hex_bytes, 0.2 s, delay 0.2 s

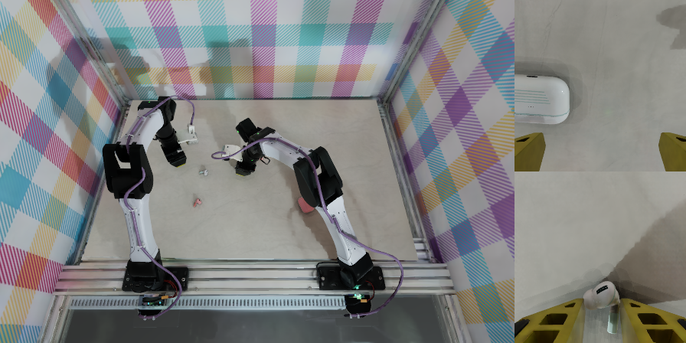R -79 926 550, -44 90 6, 11 -2 99, 22. L -316 880 582, 1 100 0, 47 0 -88, 75. Camera 942, -1 87 50, 100 1 0

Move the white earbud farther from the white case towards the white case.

7FB8017FD800800800CDA8008008008008008002F2
